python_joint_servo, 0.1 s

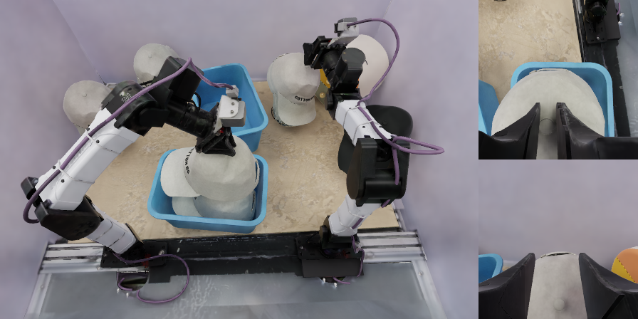R joints -2 95 72 32 -14 10, 537 -276 357, 97 20 15, 22 -97 -13, 46. L joints -49 88 111 -68 37 33, 163 -18 366, -10 -81 -57, -99 13 -1, 16. Camera -171 -28 893, 50 -1 -87, -4 -100 -1
right.servo_j([-0.035, 1.654, 1.261, 0.563, -0.248, 0.173])
right.gripper.move(0.046)
left.servo_j([-0.864, 1.541, 1.945, -1.192, 0.642, 0.569])
left.gripper.move(0.016)

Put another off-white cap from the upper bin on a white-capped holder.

left.servo_j([-0.734, 1.478, 1.934, -1.171, 0.648, 0.560])
left.gripper.move(0.000)
